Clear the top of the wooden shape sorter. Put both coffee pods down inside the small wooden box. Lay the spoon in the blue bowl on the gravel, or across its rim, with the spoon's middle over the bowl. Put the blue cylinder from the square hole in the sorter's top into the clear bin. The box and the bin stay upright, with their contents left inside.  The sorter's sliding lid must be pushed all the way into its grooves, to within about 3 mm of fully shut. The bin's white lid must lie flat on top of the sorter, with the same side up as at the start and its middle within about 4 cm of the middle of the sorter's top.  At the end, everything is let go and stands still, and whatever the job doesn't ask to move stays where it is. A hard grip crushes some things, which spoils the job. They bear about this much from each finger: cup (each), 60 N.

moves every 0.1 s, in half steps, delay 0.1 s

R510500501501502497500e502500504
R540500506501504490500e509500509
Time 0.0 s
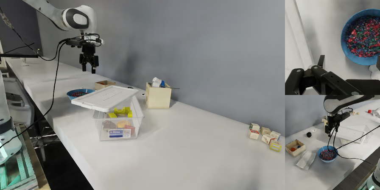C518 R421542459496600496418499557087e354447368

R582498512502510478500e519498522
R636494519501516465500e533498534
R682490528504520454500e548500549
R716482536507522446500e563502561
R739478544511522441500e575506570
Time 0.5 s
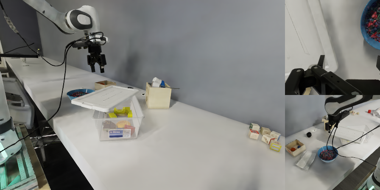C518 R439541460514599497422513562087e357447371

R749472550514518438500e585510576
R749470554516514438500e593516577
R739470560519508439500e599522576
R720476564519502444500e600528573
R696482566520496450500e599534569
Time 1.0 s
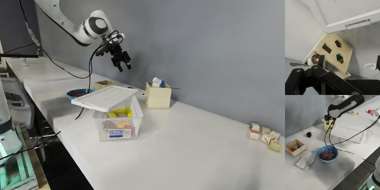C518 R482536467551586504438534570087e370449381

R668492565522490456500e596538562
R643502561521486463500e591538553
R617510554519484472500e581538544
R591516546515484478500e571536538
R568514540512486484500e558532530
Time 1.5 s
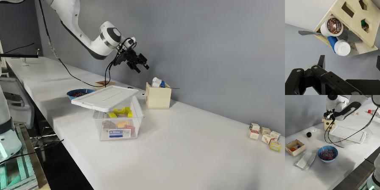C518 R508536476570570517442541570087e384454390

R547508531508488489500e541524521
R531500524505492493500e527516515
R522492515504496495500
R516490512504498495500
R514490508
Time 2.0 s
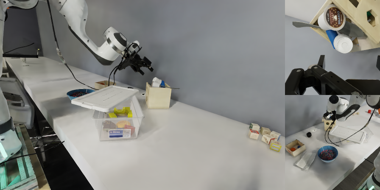C518 R514539479572566523440542568087e390457393

R513492507
R512496505
R507498505
R505500504
hold
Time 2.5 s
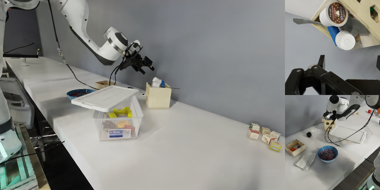C518 R515538480573564524440542569087e391458394

hold
hold
hold
hold
hold
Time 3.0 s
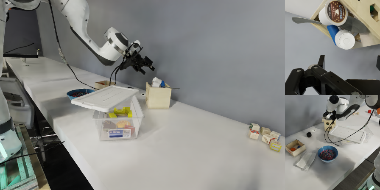C518 R516538480573564524440542569087e391458394

hold
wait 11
R516524500499500498472
R531544503499502498472
R544558505499502498475
R547558511501500497485
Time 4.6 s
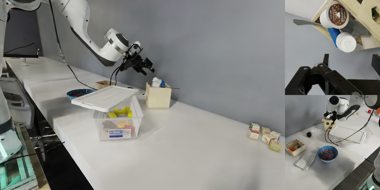C518 R517540479573564523441543569070e392459395

R547550520501500497494
R545540523
R540530523
R538522523
R534520520
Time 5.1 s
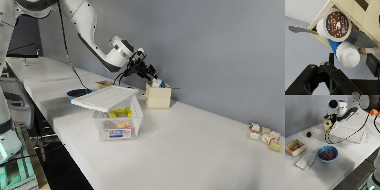C518 R523548480574564521442543569059e398463399

R530518518
R527516515
R524516514
R524516514
R523514513
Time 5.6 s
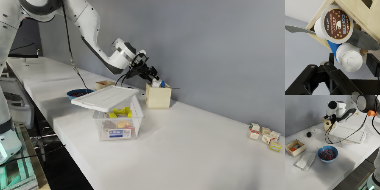C518 R526551481574564521443544569059e401466401

R520512512
R516508509
R514506508
R511504508
R510504506
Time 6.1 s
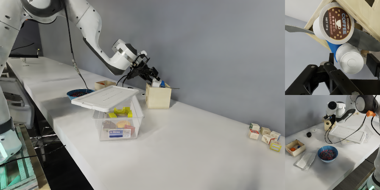C518 R527552482574563521443544569059e402467402

R509506504
R508506502
R505504502
hold
hold
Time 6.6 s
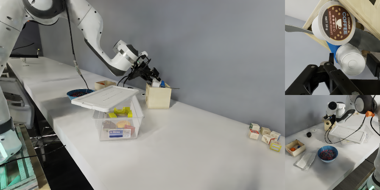C518 R529553483574563523442543569059e403468402

hold
hold
R496500500
R496500500
R496500500
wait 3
R498500496
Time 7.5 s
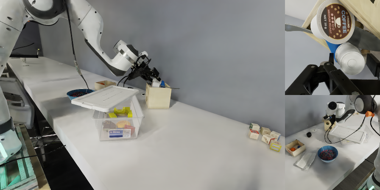C518 R529553483574563523442543569059e403469402

R498500496
R498500496500500500460
R498500496500500500460
R498500496500500500460
R498500496500500500460
R498500496500500500461
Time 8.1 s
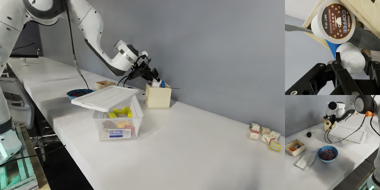C518 R529552483574563523442543569039e404469402

R496502497498500501461
R496502497498500501461
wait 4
R487462509499498503490
R478424521498498505490
R456432536497498511490
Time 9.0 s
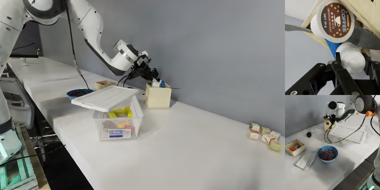C518 R528551484573564524441542569039e403468402

R436452542494500515490
R419486544494500517490
R435506531494500515490
R437514530494500515490
R439514529495500516490
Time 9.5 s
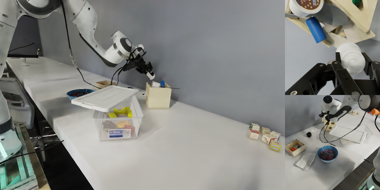C518 R517545494567570525437537568039e399464400

R431512536494500517490
R445506528494500515490
R442504532494500515490
R440506533495500516490
R433508539496500518490
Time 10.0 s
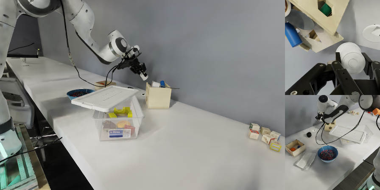C518 R505548502559577524432531567039e397463401

R445504533496500514490
R443504534494500515490
R442506536495500516490
R433506544494500519490
R448502538496502514490
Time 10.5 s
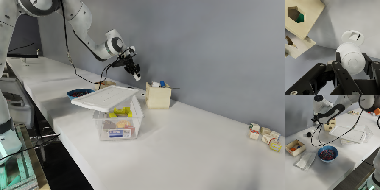C518 R492552509550583524428524565039e395463403

R449500544496502514490
R448502547497502515490
R443504554496500518490
R458502548497500515490
R456506554497500515490
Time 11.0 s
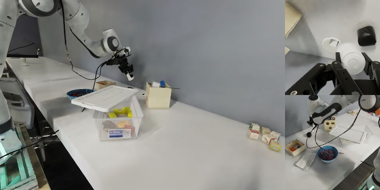C518 R478554517541588523426518565039e393463404

R455510559498500517490
R448516567497500520490
R462514560497500515490
R460514563498500517490
R456514565498500517490
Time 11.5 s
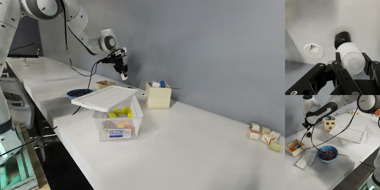C518 R466556524532592522424511563039e393465408

R447516570497500520490
R460512561498500517490
R457514563498500517490
R456514565498500517490
R447516570499500519490
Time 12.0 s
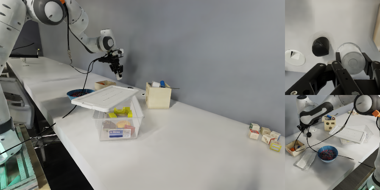C518 R454558533522595521422504562039e394468412

R459514562499502514490
R455516564499502514490
R452516565500504516490
R447516570499504519490
R457514563500506516490
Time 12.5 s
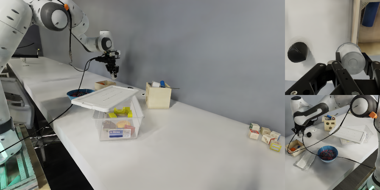C518 R442561541513597520420498560039e394472417

R464514559499506514490
R472514552498506513490
R476512548500506512490
R481510545499508510490
R485510540499508510490
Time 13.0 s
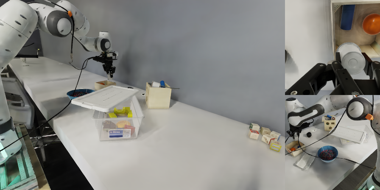C518 R432563548505598520420492559039e395476422

R490508535499508507490
R492508532499508507490
R495506528498508505490
R495506528498506505490
R495506528498506505490
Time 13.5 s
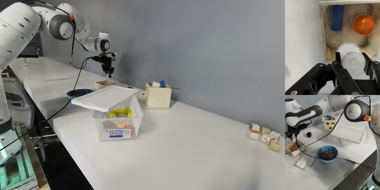C518 R429564551502598520420490559039e395479424

R498506526498508505490
R503506521498508505490
R506506519499508503490
R509504516499508503490
R509504516499508503490
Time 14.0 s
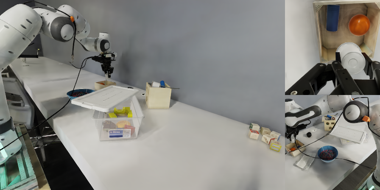C518 R427564553501598519420489559039e395481426

R509502516499508503490
R509502516501506502490
R510498515
R511496508
R509494504
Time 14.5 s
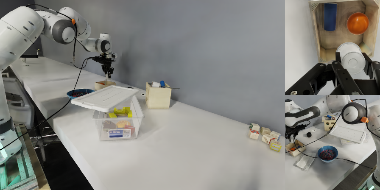C518 R427565555500598519422488561039e395483427

R504494500
R501496497
R500498496
R500500496
R500500496
R500500496
R500500496
R500500496
R500500496
R498500496
R498500496
R498500496
R498500496
R498500496
R498500496
R498498496
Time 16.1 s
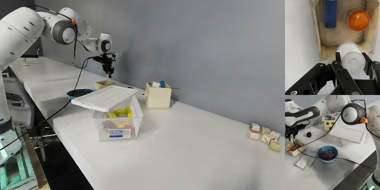C518 R428565555500598519422488562039e395483428

R501498497
R501496497
R501496497
hold
hold
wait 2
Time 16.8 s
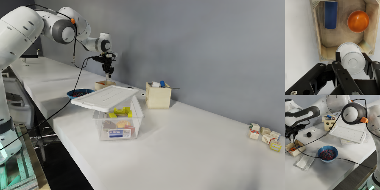C518 R428564555500598519422488562039e395483428

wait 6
R501518502494496501490
R501536502486494503490
R501554502486494503490
R505566509490496503490
R506568515494498501490
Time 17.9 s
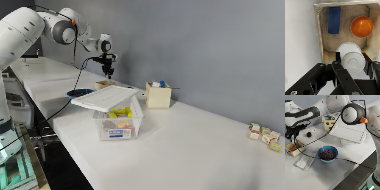C518 R427568553499599515422490561039e395484428

R507562517
R509550520
R509542525
R508538527
R508536527
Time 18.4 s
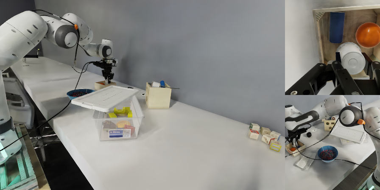C518 R427577551496599512422490562039e396488430

R505534529503498496490
R501532531502498495490
R505526529502498495490
R503524530502498495490
R503522530503498494490
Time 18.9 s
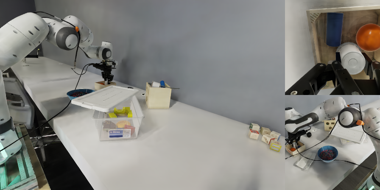C518 R425581552496599512422489561039e396489431

R505522529503498494490
R505524529502500495490
R502526529
R503524530
R507520528502500495490
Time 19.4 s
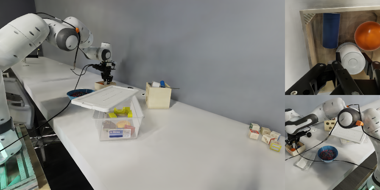C518 R424583553496599512421489560039e396490432

R508516527502500495490
R512514525502502495490
R514512525502502495490
R514512525502502495490
R511510524502502495490
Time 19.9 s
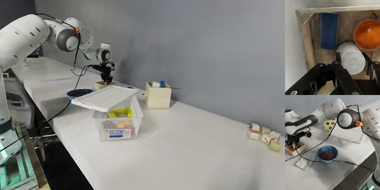C518 R424584554496599512421490560039e396491433

R510502522
R509494516
R507496508
R507496501
R504496495
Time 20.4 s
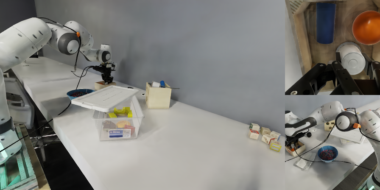C518 R425585558498599513421490560039e395495435

R502496495
R498496492
R496496493
R496496493
R496496493
R496496493
R496496493
R496496493
R497496495
R497496495
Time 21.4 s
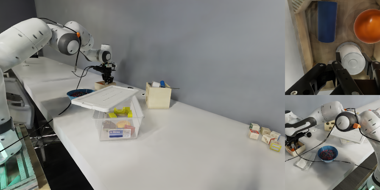C518 R425585557498599513421491561039e396495435

R498496496
R499496498
R496498497
hold
R496500497500500500514
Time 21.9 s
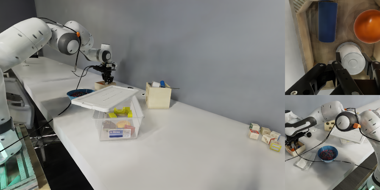C518 R425585557499599513421491561039e395495435

R498500496500500500512
R499500498500500500512
R501500497500500500506
hold
hold
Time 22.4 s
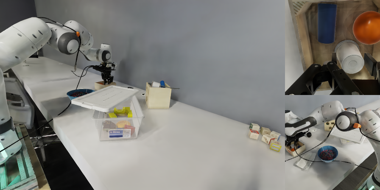C518 R425585557498599513421491560051e395494435

hold
hold
hold
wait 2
R501452502
R504404498
